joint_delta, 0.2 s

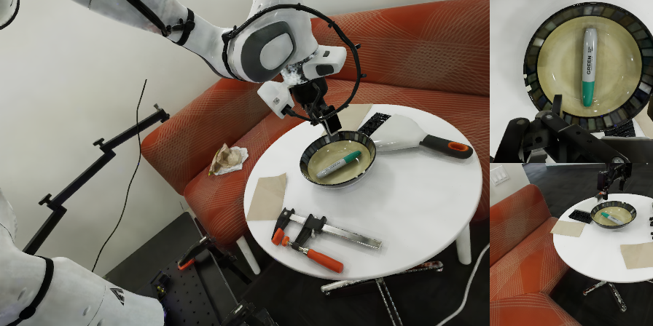R joints 9 31 -2 -114 4 146 18, 605 70 147, 0 1 -100, 26 97 1, 88. Camera 307 -401 573, 14 80 -58, 76 -46 -45

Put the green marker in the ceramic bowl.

R506501494504493494505499
